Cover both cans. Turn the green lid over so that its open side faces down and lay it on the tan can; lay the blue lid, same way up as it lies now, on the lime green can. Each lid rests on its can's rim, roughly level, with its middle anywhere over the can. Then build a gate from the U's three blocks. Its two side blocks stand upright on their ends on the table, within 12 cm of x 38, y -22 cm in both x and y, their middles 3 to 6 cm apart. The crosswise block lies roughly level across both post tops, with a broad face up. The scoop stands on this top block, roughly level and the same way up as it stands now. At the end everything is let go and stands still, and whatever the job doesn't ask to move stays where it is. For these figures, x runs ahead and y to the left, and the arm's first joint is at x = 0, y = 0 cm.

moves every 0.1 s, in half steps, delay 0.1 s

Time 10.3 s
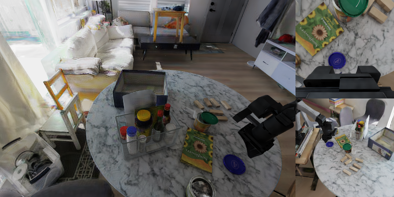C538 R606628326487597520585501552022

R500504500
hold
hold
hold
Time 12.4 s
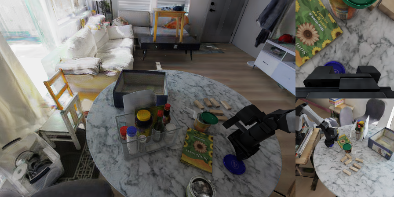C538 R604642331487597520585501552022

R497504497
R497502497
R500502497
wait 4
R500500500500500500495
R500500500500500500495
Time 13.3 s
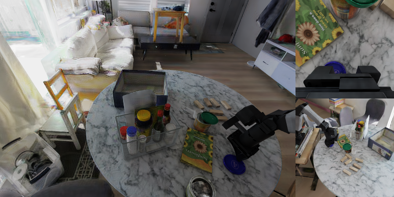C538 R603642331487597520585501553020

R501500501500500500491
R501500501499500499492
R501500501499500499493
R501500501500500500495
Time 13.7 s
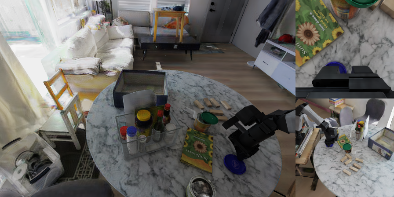C538 R603642331487597520585501553006

R501500501500500500495
hold
hold
R504478493497500497505
R508458486493500496500
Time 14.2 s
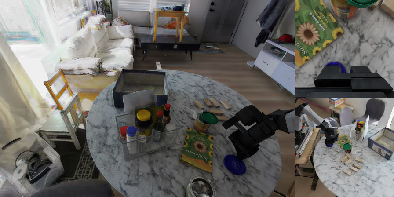C538 R603642331487597520585501553004

R507418479491498494500
R501382482494498497500
R457374467503488500500
R413378446509478503500
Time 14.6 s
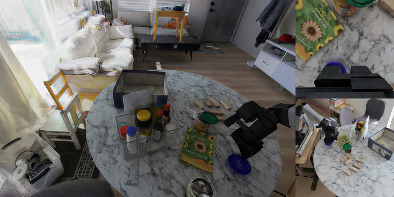C538 R604637328490599513585501553004

R380404420507470504500
R371428408506468503500
R384444412503472503500
R393446421504476504500
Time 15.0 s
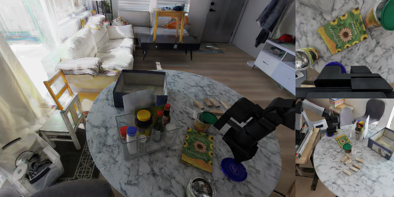C538 R584623315486598513572502570004

R402450438504478504500
R407462446506480503500
R419482460504484501500
R429494470503486500500
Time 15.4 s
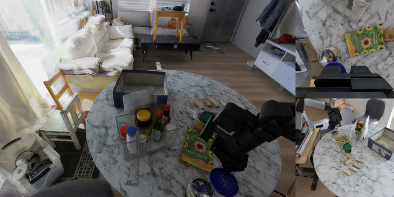C538 R566617303480597512559502581004

R449504489503492500500
R462508505504496501500
R480502509
R486494512
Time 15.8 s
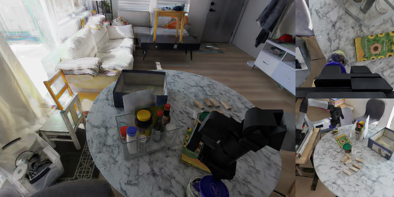C538 R558620299481598509554502584004

R487486513507502504500
R489482514507502504500
R490484513507502504500
R492486511506502503500
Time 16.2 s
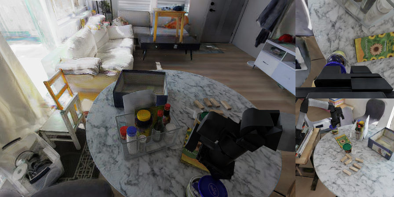C538 R558620300481598510554502584004

R494490509
R497492506
R500496503
hold
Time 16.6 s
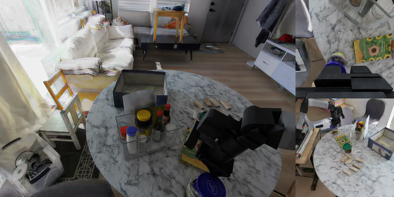C538 R557619301480597512554501584004

hold
R493506504
R485514510
R482522513
R485526510500500500500
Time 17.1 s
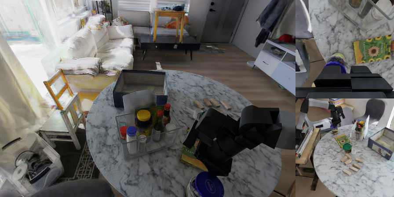C538 R555620302480597512554501584004

R489524506
R489518506
R493516504
R497516503
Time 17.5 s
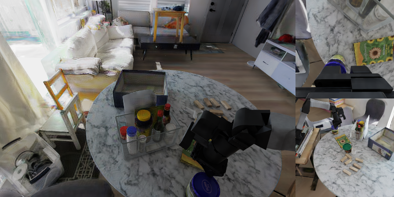C538 R554622303480597512554500584003

R500518500
R503518497
R506518497
R506518497
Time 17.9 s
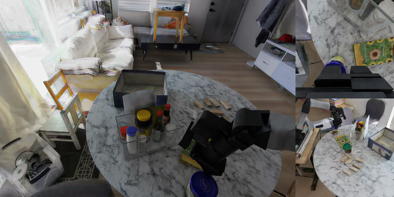C538 R553622304479597513554501584003

R506516497
R504514496
R501508499
R500504500
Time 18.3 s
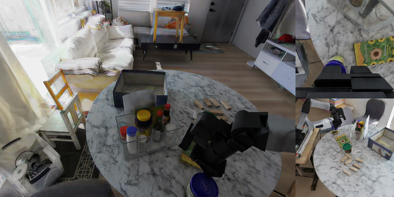C538 R554624303480597512554500584003

hold
hold
hold
hold
R501500499499500499514
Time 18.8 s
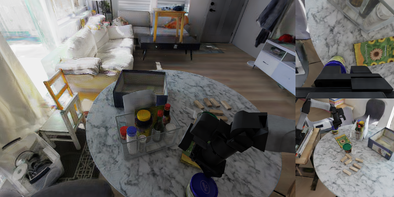C538 R554625303480597512554500584003

R503500497499500499508
R500478497500502503505
R494456497499504507495
R493438521499520533500
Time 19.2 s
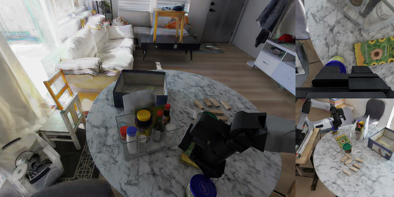C538 R554625303480597512554501584010

R489420548501534559500
R510416588503548581500
R520414617507556593500
R526424634508558597500
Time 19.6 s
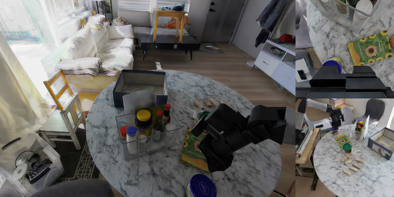C538 R559620310465592515568514572012

R524436635508556595500
R526440631510552593500
R529434631510552593500
R534424631514552595500
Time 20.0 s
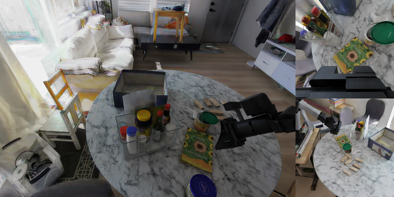C538 R572619331442574533579543544012

R540414634517554595500
R546410634518554593500
R550416632518554590500
R556434629514554589500
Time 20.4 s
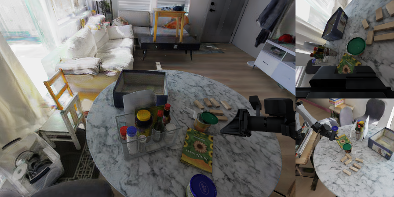C538 R584616352433547557567572519012

R564450621510556588500
R565458614507554582500
R565458611508554578500
R557462602511552569500
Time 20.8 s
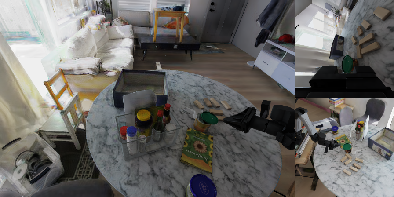C538 R597618370441525577538592499012

R549466598512548562500
R531472589513542552500
R521476582515536542500
R502486558513524530500
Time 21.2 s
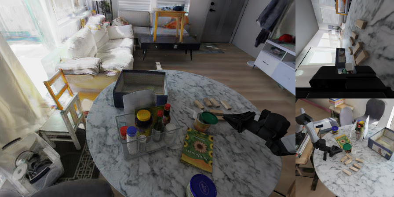C538 R604624382456514589512599490012

R486500540510514518500
R481490523509506511500
R485480516509502508500
R495468514511502506500
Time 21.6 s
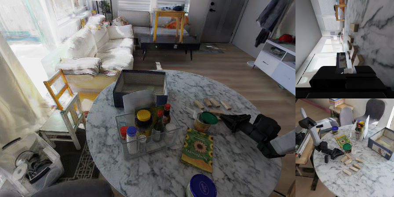C538 R603629386462511592503599489012

R499464516511502506500
R499468516510502504500
R500474514509502503500
R500478511507502501500
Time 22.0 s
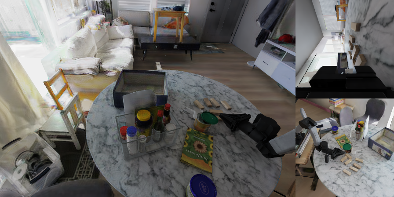C538 R603627387462508592501600492012

R500486506
R499494501
hold
hold
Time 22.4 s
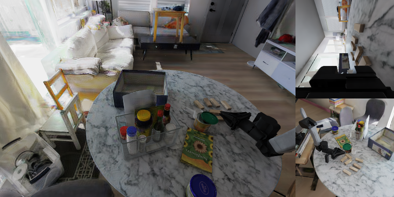C538 R603625388463506593501600494012

R497496500500500500540
R496494499500498500540
R489494497501498501537
R483494495501496501515
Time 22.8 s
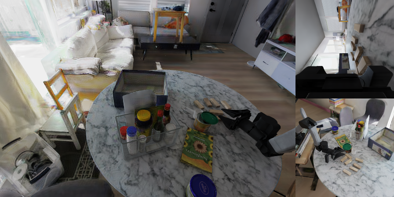C538 R603625388463506593501600494052

R472494492503494500500
R464494488501492499500
R460494486501490499500
R459496485501490499500
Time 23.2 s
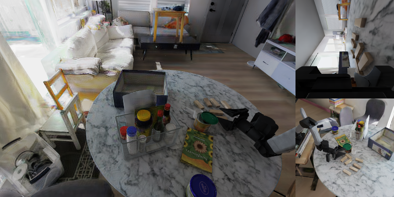C538 R599625387460506592501600494061

R463494486501492499500
R467496488501492499500
R476496490
R484496493
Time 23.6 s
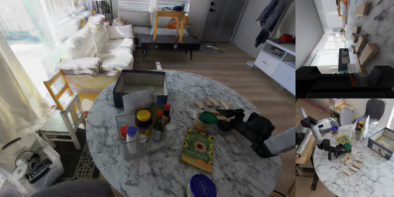C538 R593625385456506590501600494061

R491496497
R494496497
R499496499
R499496499
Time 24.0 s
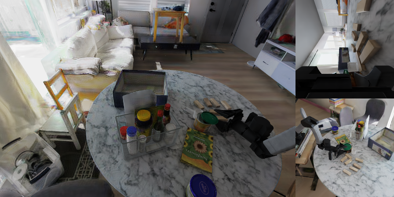C538 R591625384456506589501600494061

R500496500
R499496499
R499496499
R499496499
R499496499
R500496500
R500496500
R500496500
R500496500
R500496500
R500496500
R500496500501498501495
R500496500501498501495
R500494500501498501490
R500494500501498501490
R500494500501500501495
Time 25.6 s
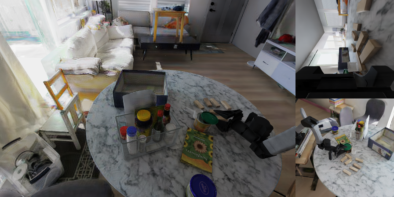C538 R591625384456506589501600494047

R501494501501500501490
R501494501501500501490
R501494501500500500490
R501494501500500500490
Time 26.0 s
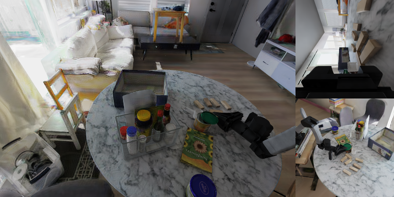C538 R591625384456506589501600494031

R500496500500500500490
R499488499507498479492
R500480497512498459490
R500458497530498418495
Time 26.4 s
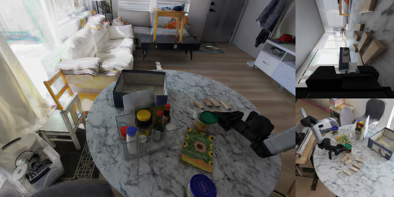C538 R591622384456505589505600497013

R500448494545496385495
R494452489555496366495
R488468486555498361495
R486496486553500359495
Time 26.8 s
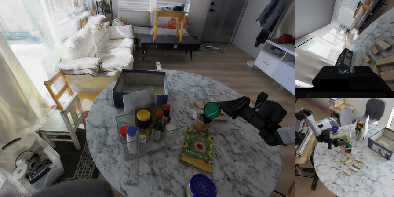C538 R588603383455498589549583526007

R486512489552504361495
R486516492555504361505
R486508495559506362500
R484502493563506363500
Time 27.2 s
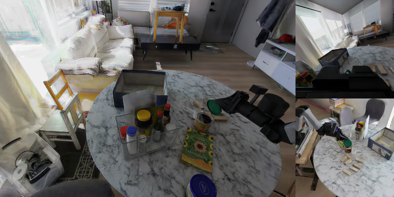C538 R581600379452500588585527546007

R483498495566506366500
R482506493568506368500
R482514493569506369500
R483538495565506376500
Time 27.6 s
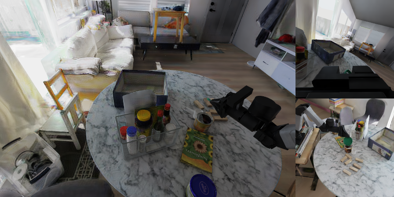C538 R573599375450499587579458545007

R483568495559508379500
R489600494545508393500
R494610492537506405500
R500602492522504429500
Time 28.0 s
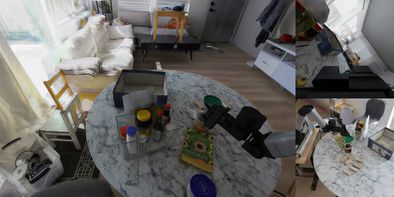C538 R568606374449499586544414525007

R501592493513504449500
R503568494507504467500
R503552494503502480500
R504542496498502487500
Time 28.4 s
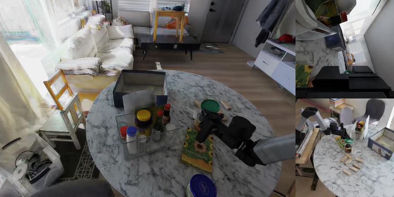C538 R568614373450503586523404517007

R506542494498502490500
R506546494496502490500
R506548494494502492500
R506548494491502492500
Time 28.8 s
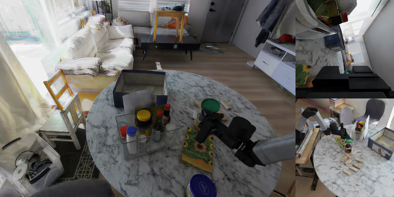C538 R568614374450502586521403514007

R503538494493502493500
R500520497
R499506499
hold
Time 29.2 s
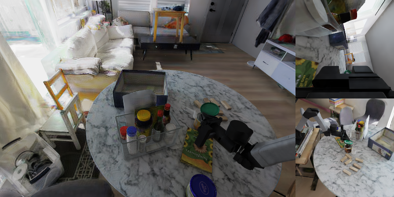C538 R569619373451506587518403517007

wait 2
R496506499506500489500
R491512494512498476500
R489520494515498473500
R487518493515498476500
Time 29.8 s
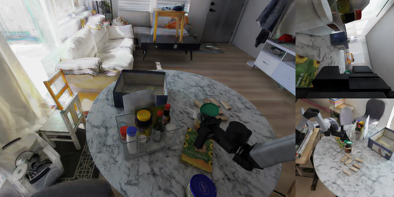C538 R568621372451507587511402515007

R490508496514498483500
R493494499514498488500
R494486503513500496500
R494488503511500500500
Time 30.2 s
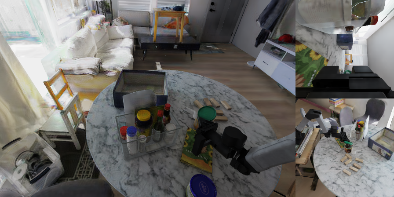C538 R567627371450511586500401512007

R494492503509500503500
R494490503507500504500
R496484504506500506500
R496478504506500506500
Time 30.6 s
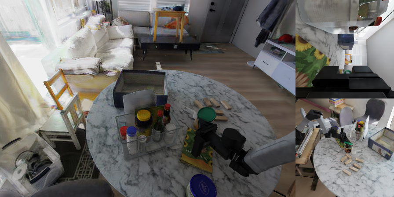C538 R567628371451511586498401511007

R496478504506500506500
R496478504506500506500
R496478504506500506500
R496480504506500506500
R496482504506500506500
R496484504
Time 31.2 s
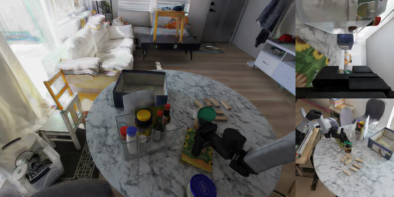C538 R567627371451509587499401510007

R497490503
R499496501
hold
hold
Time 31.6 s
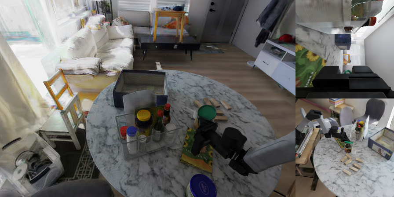C538 R567625371451506587501400508007

hold
R499504499489500517500
R497504500481502534500
R497502500474502547500
R497496500471502553500
R497492500470502551500
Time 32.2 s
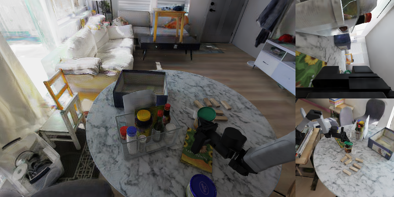C538 R566627371451506587515402515007

R499484501472502551500
R499478501477502544500
R499478501479502541500
R499484501482500533500
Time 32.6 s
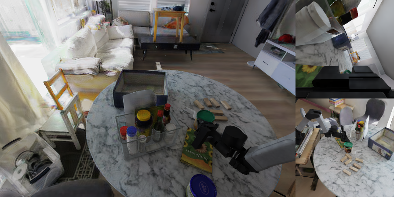C538 R565627370451506587536411527007

R500486503485500527500
R501486504489500520500
R504484504492500517500
R506484506495500514500
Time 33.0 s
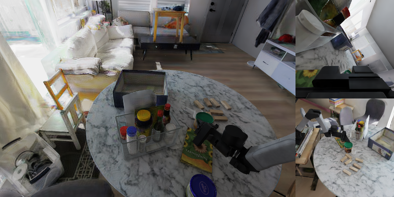C538 R564628370451506587546417532007

R506486506496500510500
R506488506496500507500
R506490506
R506490506
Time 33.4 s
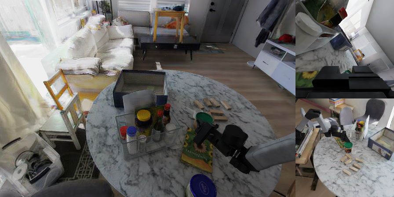C538 R564627370451505587549419533007

R507490504
R507490504
R507490504
R506492503
R506492503
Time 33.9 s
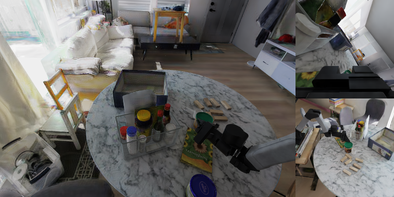C538 R565627371451505587550420533007

R500494500
hold
hold
hold
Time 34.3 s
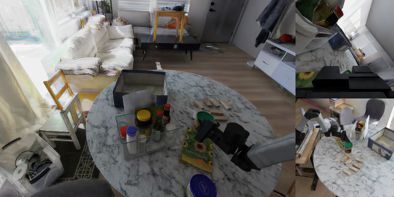C538 R565626371451506587551421534007

hold
R499498499503498500514
R497498497503498500507
R496494496
R494492494501500499494
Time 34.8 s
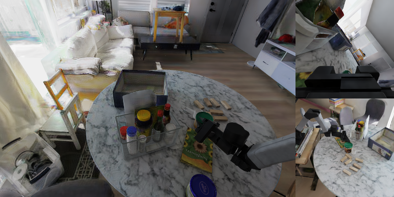C538 R565626371451506587551421534015

R490490493
R486490492
R469502483497500497500
R456512477493500496500
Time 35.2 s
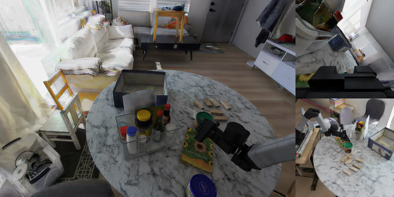C538 R564625370450505586551421534014

R454506472477488497500
R460498469463478501500
R518490487446466506500
R571486505434458514500
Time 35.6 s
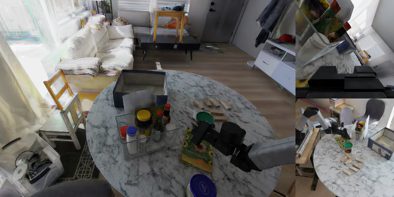C538 R557625365445513582547423543014

R622508518425458514500
R642542512417456511500
R627570495414452508500
R610576484414448511500
